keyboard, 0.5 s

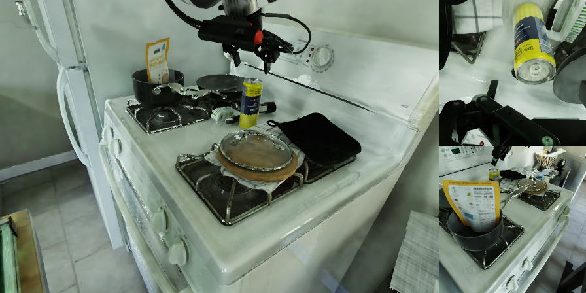R 97 168 669, 28 87 40, -81 -1 58, 88. Camera 353, 3 53 85, 100 -5 0

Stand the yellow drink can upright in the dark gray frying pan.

> d3 f11 w10
